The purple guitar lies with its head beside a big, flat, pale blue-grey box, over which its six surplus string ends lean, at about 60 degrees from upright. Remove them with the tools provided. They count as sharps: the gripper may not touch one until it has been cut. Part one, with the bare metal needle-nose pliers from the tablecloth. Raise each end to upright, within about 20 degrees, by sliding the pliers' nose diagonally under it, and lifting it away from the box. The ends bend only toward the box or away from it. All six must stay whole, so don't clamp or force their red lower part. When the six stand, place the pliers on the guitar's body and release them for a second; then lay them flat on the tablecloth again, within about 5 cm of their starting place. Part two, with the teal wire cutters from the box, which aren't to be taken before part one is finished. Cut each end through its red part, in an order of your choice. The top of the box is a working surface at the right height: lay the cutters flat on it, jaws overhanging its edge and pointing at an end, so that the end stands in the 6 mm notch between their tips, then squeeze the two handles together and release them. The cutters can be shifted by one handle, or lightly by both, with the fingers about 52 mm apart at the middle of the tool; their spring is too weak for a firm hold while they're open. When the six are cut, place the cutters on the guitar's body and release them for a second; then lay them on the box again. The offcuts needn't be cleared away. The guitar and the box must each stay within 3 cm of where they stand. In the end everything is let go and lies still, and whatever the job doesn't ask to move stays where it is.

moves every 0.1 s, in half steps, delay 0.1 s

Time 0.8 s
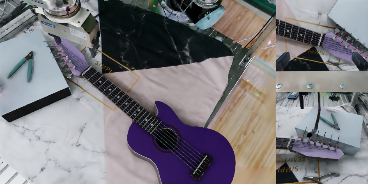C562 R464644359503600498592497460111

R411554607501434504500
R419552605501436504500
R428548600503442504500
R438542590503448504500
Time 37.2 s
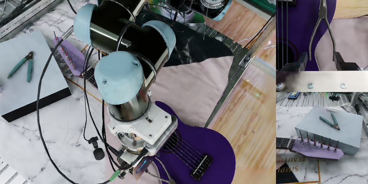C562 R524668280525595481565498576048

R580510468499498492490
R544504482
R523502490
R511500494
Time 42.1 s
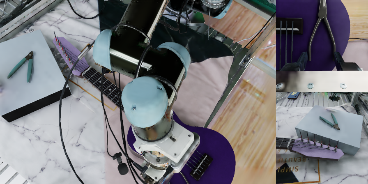C562 R537675275530593480564496577048

R500494502500500500518
R500494500500500500516
R500494500
R500494500
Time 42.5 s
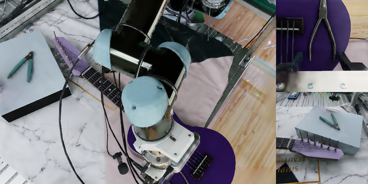C562 R537675275530593481564496577064

R500496500
hold
hold
hold
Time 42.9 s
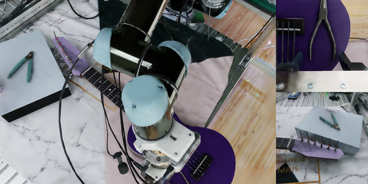C562 R537674275530593480564496577064

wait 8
R498504498
R497506496
R497506496
R498506498
R498504498
hold
R500502498500500502460
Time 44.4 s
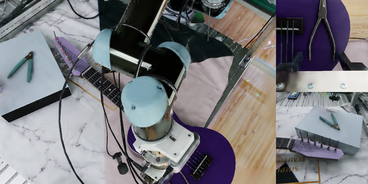C562 R537675275530593480564496577064

R500500498500500502460
R500500498500500502471
R502500500500500500477
R502500500500500500477
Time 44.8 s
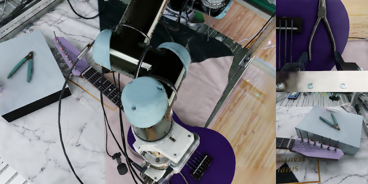C562 R536675275529594480564496577048

R502500500500500500477
R502484502
R502470502
R500430502
R500394502
R500404500
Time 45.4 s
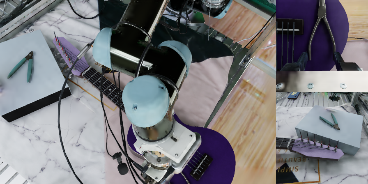C562 R537672275529594481564496577048

R500426502
R500454502
R500474502
R500486502
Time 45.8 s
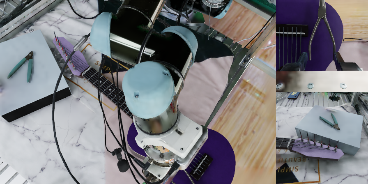C562 R537663275529594481564496577048

R500490502
R500494500
hold
hold
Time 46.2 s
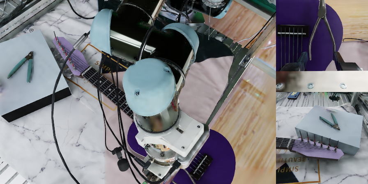C562 R537662275529594481564496577048

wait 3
R483500507
R440496527
R375490562501502504490
R301484607501504506490
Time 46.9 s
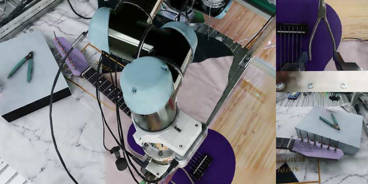C562 R534661276529594480564496577048

R326488597501504504490
R279482641501504506490
R334488612
R289482664503504506490
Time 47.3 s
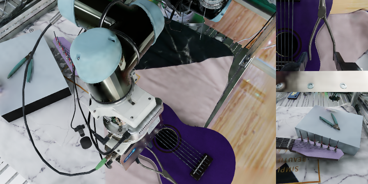C562 R512659288527594480565498576048

R338486631
R295482691
R346486654
R312480717502502502490
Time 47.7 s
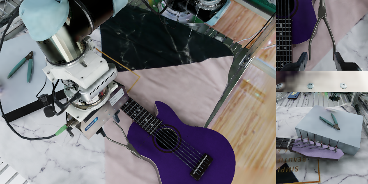C562 R489657305525595480566498575048

R359486672
R337480731502504502490
R381486681
R368482738
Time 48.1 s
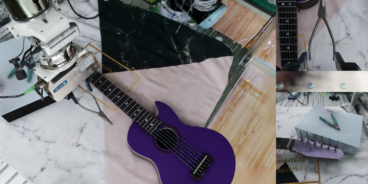C562 R469654328524595481567499575048

R404486685
R400484732
R409482763500504498490
R432486717
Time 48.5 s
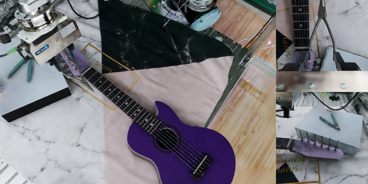C562 R455652354523595481567499574048

R444484729
R460486718498502498490
R474486701
R483490661498502498490
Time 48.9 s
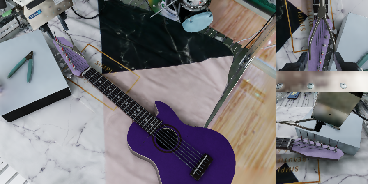C562 R447650381523595480568499573048

R492494609
R499498565
R500500535
R501502518
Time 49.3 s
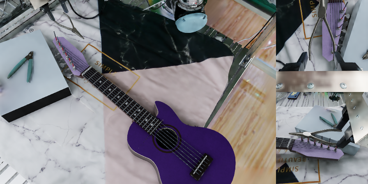C562 R446649396524595479569499573048

R501502508
R503502506
hold
hold
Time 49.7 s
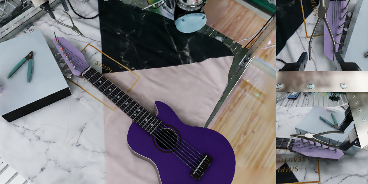C562 R446649398524595479569499572048

hold
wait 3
R501512506
R507546527
R517588554500502502490
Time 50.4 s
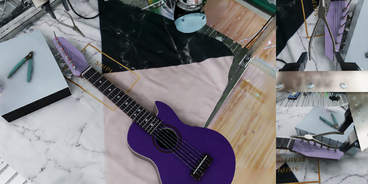C562 R446650399524595479569499572048

R529624576498504502490
R539640585499506504490
R539624574499506504490
R531590553
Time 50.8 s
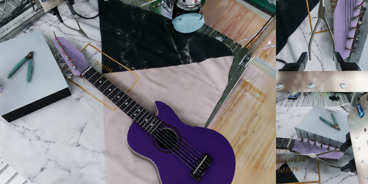C562 R449662406523595478570499571048

R520556533
R511530516
R503514508
R501506504
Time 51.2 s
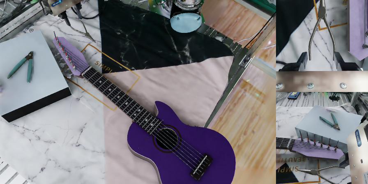C562 R452671411522595478571500570048

hold
hold
hold
hold
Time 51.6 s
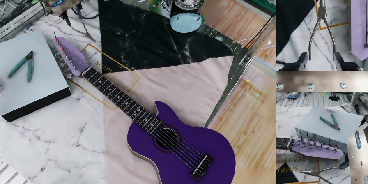C562 R452671412521595478571500570048

hold
R498532498
R498594498
R500624500
R502612500
R504580499
R504546499
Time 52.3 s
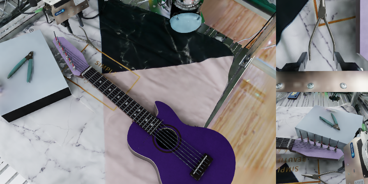C562 R452683412521595478571501570048

R504524499
R502512500
R502506500
hold
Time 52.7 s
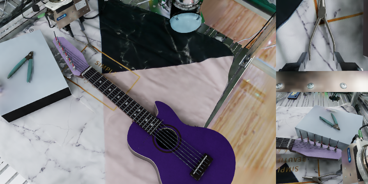C562 R452687412521595478571501570048

hold
hold
hold
hold
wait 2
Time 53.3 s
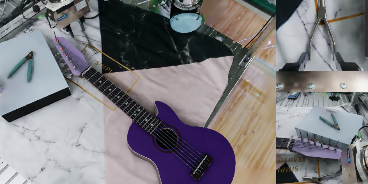C562 R453687412522595478571500570048

hold
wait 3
R500500500500500500524
R500502500500500500524
R500502500500500500521
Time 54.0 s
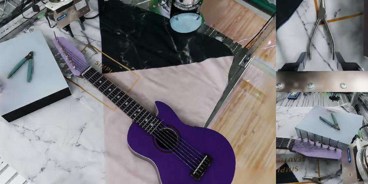C562 R452687412521595478571500570050

hold
hold
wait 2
R502480500500500498506
R502458500500500498506
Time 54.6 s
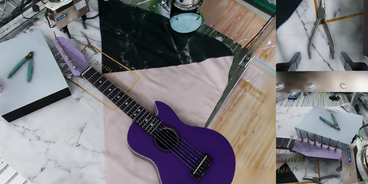C562 R452687412521595478571501570071

R502424500500500498505
R498392500
R498370500
R498354500
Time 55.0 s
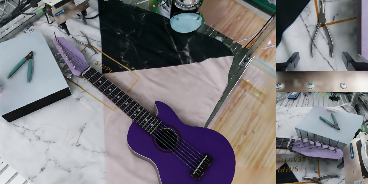C562 R452682412522595478571500570077

R500344500
R500338500
R502336500
R502336500
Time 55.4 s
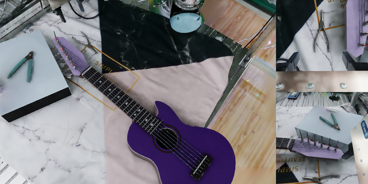C562 R452662412522595478571500570077

R502374500
R502414500
R502450500
R500474500
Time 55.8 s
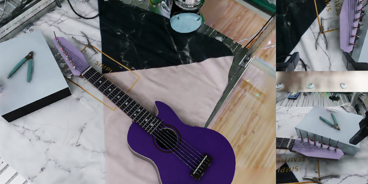C562 R452646412522595478571500570077

R500486500
R500490500
R500494500
hold
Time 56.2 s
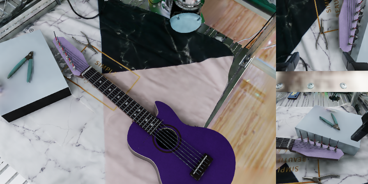C562 R452644412522595478571500570077

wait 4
R498502498
R491504493504504499500
R482508487508510499500
R470512479512516498500
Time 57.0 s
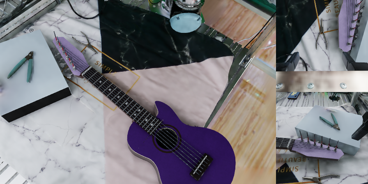C562 R452644412522595478572500570077

R456516471516524499500
R445522461518530499500
R434526448520536501500
R426530438522542500500
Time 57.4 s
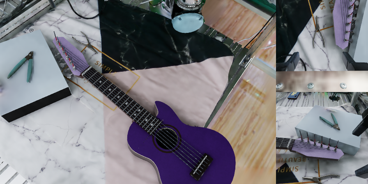C562 R447645408521596481578496563077

R418534427525548502500
R414538415525552504500
R412542403525554506500
R413546395524556508500
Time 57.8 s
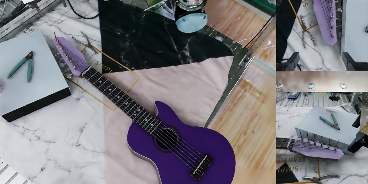C562 R438649400517598487588491546077

R414548387522558508500
R419550380520558511500
R424550377518558511500
R430550376517556513500
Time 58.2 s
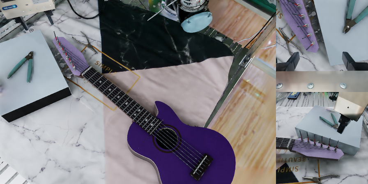C562 R428655387511599493597490523077

R439550379515554514500
R446546385512550512500
R455542394508544513500
R464538407506538511500
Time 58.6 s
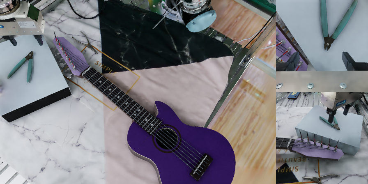C562 R420660373505600498600495500077

R473532424506530509500
R480524445503522508500
R488516464503514504500
R494510479500508502500
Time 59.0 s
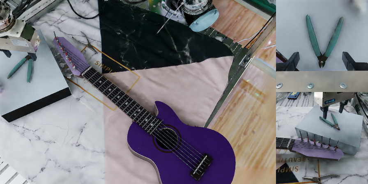C562 R416664364501600500599499486077

R496506489
R499504494
R499502496
R499502496
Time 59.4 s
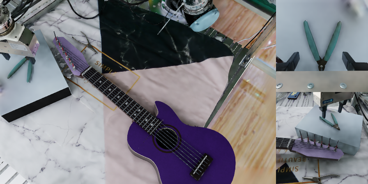C562 R416665362500600500599500484077

hold
hold
hold
hold
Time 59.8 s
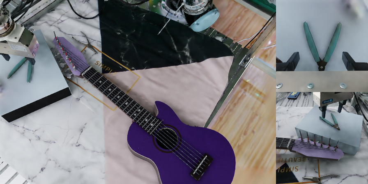C562 R416665361500600500599500484077

hold
R500516502
R500544502
R500560502
R503554504
R501538504
R501522504
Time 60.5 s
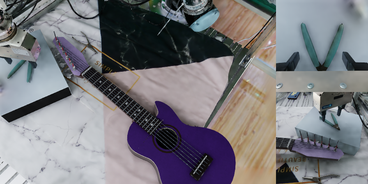C562 R415670361500600500599500484077

R500512502
R500508502
R500504502
R500504502
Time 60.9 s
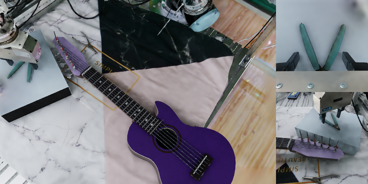C562 R416672361500600500599500484077

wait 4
R500500500
R500502500
R500504500
R500506500
R500508500
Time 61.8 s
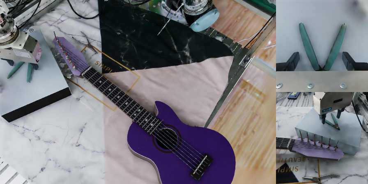C562 R416673362500600500599500484077

R500506500
R500504500
hold
hold
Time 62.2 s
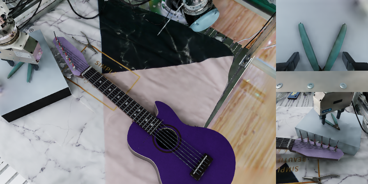C562 R416674362500600500599500484077

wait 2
R500498500
R500498500502500500460
R500498500502500500460
R502498500502500500460
R502498500500500500473
